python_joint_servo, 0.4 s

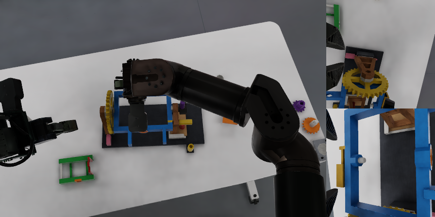R joints -88 -17 97 -68 34 -22 66, 605 -38 157, 39 -6 -92, 14 99 0, 82. L joints -45 50 -31 -100 149 56 75, 477 175 224, 31 -36 -88, 0 -93 38, 25. Camera 149 -28 1099, 36 -7 -93, -18 -98 0
right.servo_j([-1.540, -0.291, 1.697, -1.184, 0.594, -0.383, 1.150])
right.gripper.move(0.082)
left.servo_j([-0.779, 0.870, -0.547, -1.738, 2.597, 0.983, 1.311])
left.gripper.move(0.025)

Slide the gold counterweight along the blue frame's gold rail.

right.servo_j([-1.529, -0.270, 1.709, -1.135, 0.603, -0.400, 1.121])
right.gripper.move(0.084)
